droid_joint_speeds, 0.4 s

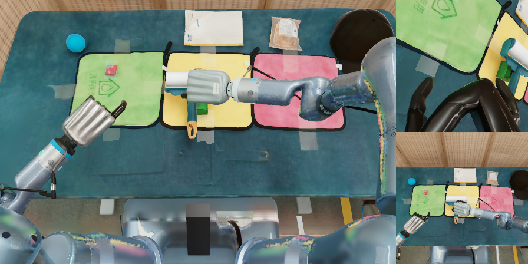R joints 74 -83 -5 -71 -105 48 -23, 442 -5 142, 34 3 -94, -5 100 1, 44, tips -13 95 116, -27 133 137, -35 86 99, -47 84 79, -64 80 73. L joints -29 -88 16 -65 97 97 39, 373 243 145, 45 -26 -85, 39 -80 45, 89, tips 35 79 127, 49 154 130, 46 83 83, 57 81 65, 70 83 52. Camera -11 0 853, 42 1 -91, 1 -100 0

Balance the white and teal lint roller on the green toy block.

[-0.02, 0.21, -0.04, -0.16, -0.06, 0.07, 0.05, 0.45, 0.000, 0.000, 0.000, 0.000, 0.000, 0.000, 0.000, 0.000, 0.000, 0.000, 0.000, 0.000, 0.000, 0.000, 0.000, 0.00, 0.00, 0.00, 0.00, 0.00, 0.00, 0.00, 0.00, 0.000, 0.000, 0.000, 0.000, 0.000, 0.000, 0.000, 0.000, 0.000, 0.000, 0.000, 0.000, 0.000, 0.000, 0.000]
